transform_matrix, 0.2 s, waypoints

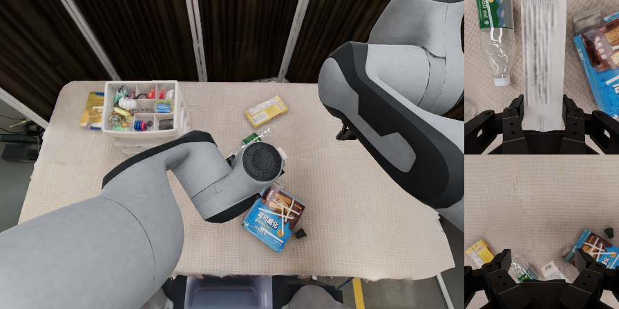R 464 -259 297, -2 -1 -100, -100 -1 2, 78. L 348 -23 129, 16 10 -98, -79 -58 -19, 43. Camera 150 -12 841, 37 2 -93, 5 -100 0
right matrix: 0.005 -1.000 -0.024 0.464 -1.000 -0.005 -0.013 -0.259 0.013 0.024 -1.000 0.297; gripper: 0.078
left matrix: 0.587 -0.793 0.164 0.348 -0.809 -0.580 0.096 -0.023 0.019 -0.189 -0.982 0.129; gripper: 0.043

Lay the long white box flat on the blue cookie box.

left matrix: 0.486 -0.852 0.195 0.321 -0.874 -0.474 0.107 -0.043 0.001 -0.222 -0.975 0.132; gripper: 0.042
